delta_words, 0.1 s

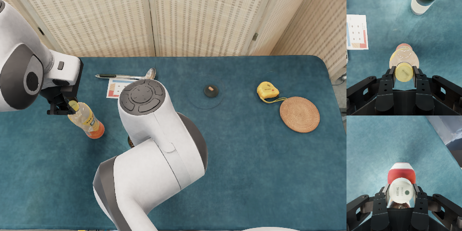R -51 619 146, -1 100 -3, -64 -3 -76, 38. L -300 581 283, 0 100 -2, -3 -2 -100, 28. Camera 839, -1 92 39, 100 1 0

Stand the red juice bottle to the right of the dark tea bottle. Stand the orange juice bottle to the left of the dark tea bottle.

R right 26 up 2 away 30 tipaway 2 close 37 L right 36 near 33 tipaway 1 close 28
